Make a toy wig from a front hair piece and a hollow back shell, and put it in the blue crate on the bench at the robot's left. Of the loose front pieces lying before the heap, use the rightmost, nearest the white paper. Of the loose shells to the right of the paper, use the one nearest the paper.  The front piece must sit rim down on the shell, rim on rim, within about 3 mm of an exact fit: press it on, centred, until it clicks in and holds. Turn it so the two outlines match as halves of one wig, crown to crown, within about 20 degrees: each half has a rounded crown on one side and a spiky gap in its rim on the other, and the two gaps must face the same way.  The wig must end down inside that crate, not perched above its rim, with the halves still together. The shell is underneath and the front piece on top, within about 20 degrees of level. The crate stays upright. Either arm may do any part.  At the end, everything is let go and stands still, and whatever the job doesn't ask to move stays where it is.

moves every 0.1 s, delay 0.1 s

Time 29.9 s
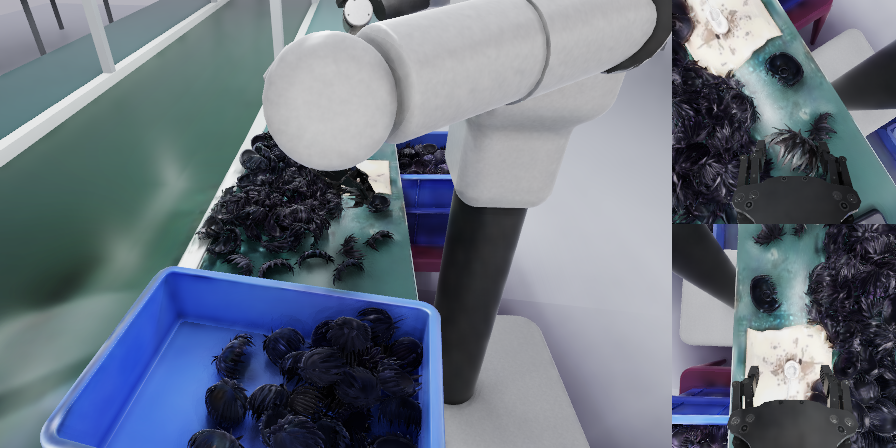C536 R509611480500587452400500500071e578534544 L505614426528588538581500441061e497531325

R488493533 L504502517
R491495523500502500500 L503501512
R493495519 L502501510e498509507
R495495518e499491501 L502501509e498509507
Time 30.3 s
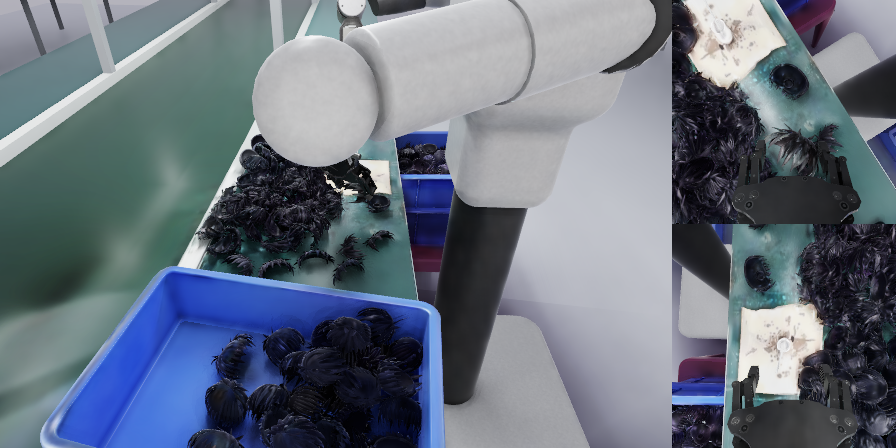C536 R506609491500587451400500501071e581536543 L507615431528588538581500441061e495532330

R494496517e498489502 L503501509
R496498515 L502501508
R498498511 L501501507
R498498509499501500500 L501501505
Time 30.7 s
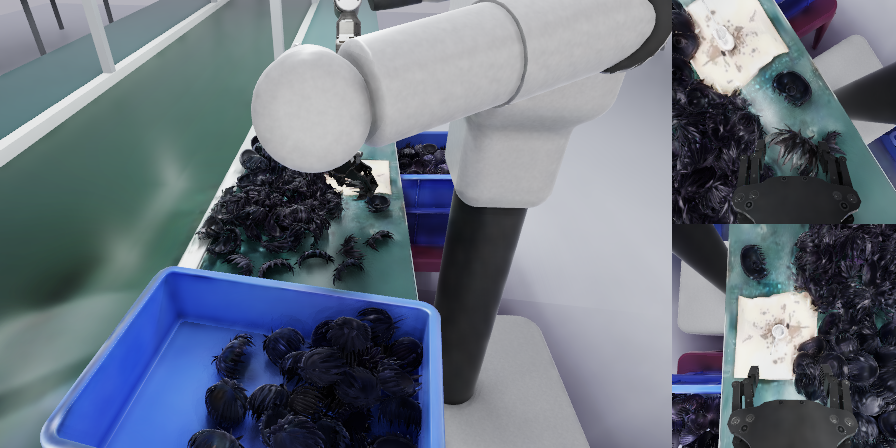C536 R504607497499587451400500501071e580533543 L508615434528588538581500441061e494535332

R498498507 L500500504
R498498506e498493501 L500500504
R498498506e497491502 L500500504
R499499507 L501500504
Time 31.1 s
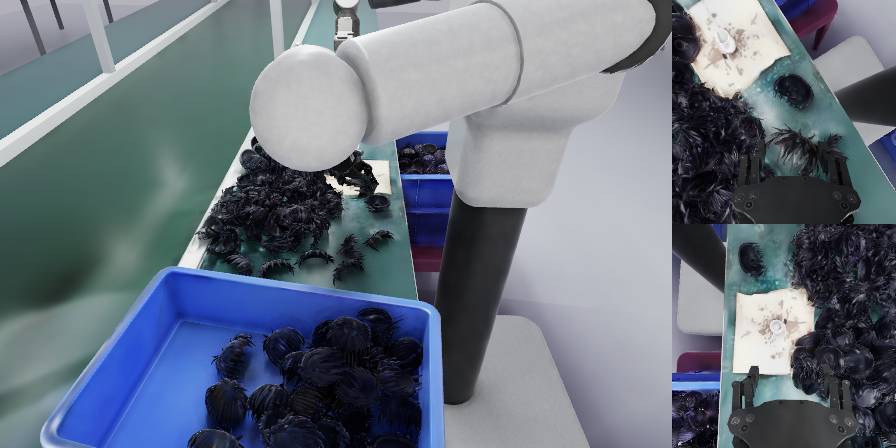C536 R503606499499586450400500502071e580532544 L508615436528588538581500441061e494535333

R499499506 L501500504
R500499503 L500500503
hold
hold
